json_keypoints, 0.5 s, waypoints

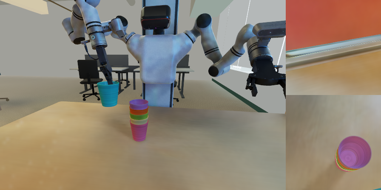R 345 -165 243, 10 27 -96, 97 17 15, 3. L 431 325 248, 81 -22 -55, -27 -96 -3, 64. Camera 835 38 341, -95 -15 -28, -15 99 0
{"right": {"points": [333.1, -197.2, 358.0, 333.4, -166.6, 241.4, 355.8, -162.8, 244.8]}, "left": {"points": [333.4, 350.9, 313.7, 419.0, 284.5, 247.1, 442.1, 365.4, 249.3]}}

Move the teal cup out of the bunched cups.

{"right": {"points": [350.1, -233.1, 290.5, 353.7, -202.9, 173.9, 373.4, -201.1, 176.7]}}
